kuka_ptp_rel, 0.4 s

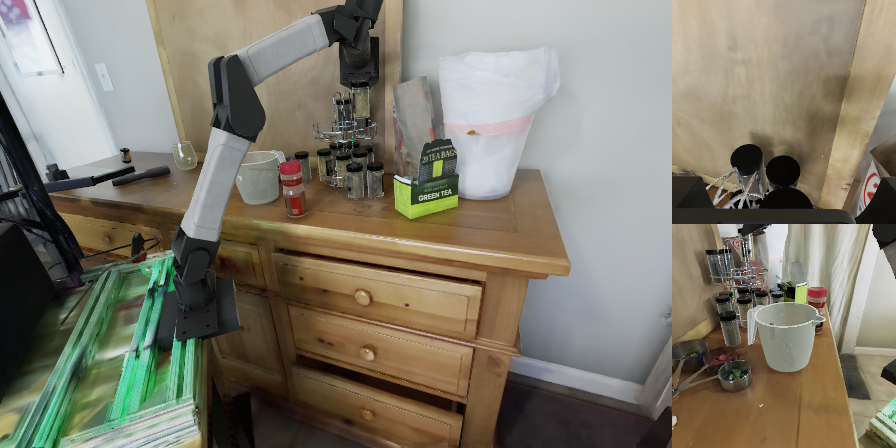R joints 17 122 140 -46 -44 -18, 481 263 273, 40 86 -33, 90 -43 -3, 41. Camera 119 -593 355, 26 85 -46, 94 -33 -8

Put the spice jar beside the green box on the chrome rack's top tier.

PTP_REL {A1 -0.10, A2 -0.60, A3 -1.31, A4 0.69, A5 0.00, A6 -0.15}
GRIP(21.9)
